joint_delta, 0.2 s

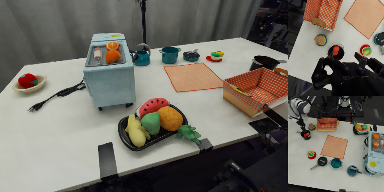R joints -44 49 1 -64 7 104 26, 552 -476 203, -1 19 -98, 95 32 5, 89. Camera 139 386 437, 72 -30 -63, -40 -91 -3

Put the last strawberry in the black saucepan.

done
